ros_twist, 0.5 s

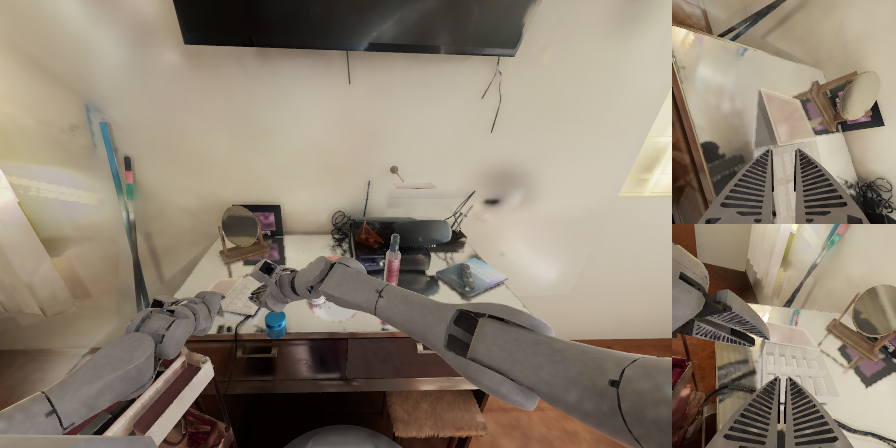R 387 268 73, 48 66 -57, 88 -35 33, 6. L 379 374 54, 82 10 -56, 56 -29 77, 28. Base. Camera -238 25 626, 89 0 -45, 0 -100 0

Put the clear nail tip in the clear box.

right_twist: {linear: {x: 0.007, y: 0.044, z: -0.033}, angular: {x: -0.07, y: -0.02, z: 0.15}}
right_gripper: {position: 0.003}
left_twist: {linear: {x: 0.015, y: 0.045, z: -0.023}, angular: {x: -0.26, y: -0.08, z: 0.34}}
left_gripper: {position: 0.028}
cmd_vel: {linear: {x: 0.000, y: 0.000}, angular: {z: 0.000}}
